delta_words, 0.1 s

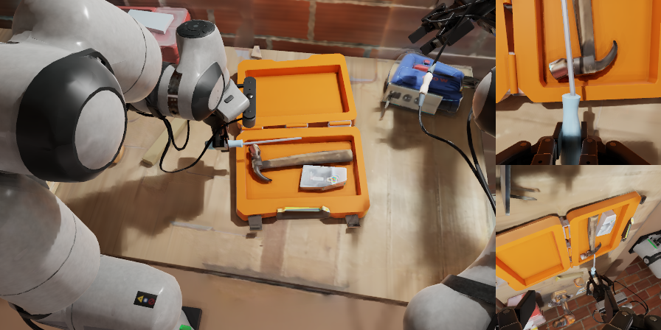R 336 668 718, -77 58 -27, 1 -41 -91, 79. L -121 820 573, 3 100 -3, -1 -3 -100, 23. Camera 915, -7 85 53, 100 8 0

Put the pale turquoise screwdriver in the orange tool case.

R right 0 open 1 L right 32 up 8 near 42 tipaway 2 cw 1 tipleft 1 close 23
